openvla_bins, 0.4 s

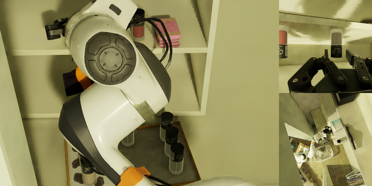R -125 -150 887, -26 -31 91, -96 19 -21, 47. Camera 1504, -1 -77 -63

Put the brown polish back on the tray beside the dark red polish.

128 128 128 128 128 128 125
